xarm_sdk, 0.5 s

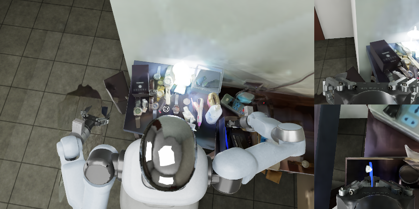R 334 -402 49, 8 35 -93, 5 -94 -35, 6. L 296 334 400, 77 -21 -61, -26 -97 0, 103. Camera -46 21 1590, 31 2 -95, 7 -100 0
right.set_servo_cartesian([334.2, -402.1, 48.7, -159.7, -5.1, 1.1])
right.set_gripper_position(46)
left.set_servo_cartesian([295.6, 334.0, 399.7, 179.6, -52.6, -14.9])
left.set_gripper_position(850)

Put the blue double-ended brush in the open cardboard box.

right.set_servo_cartesian([332.3, -403.4, 26.6, -159.9, -5.0, 1.0])
right.set_gripper_position(170)
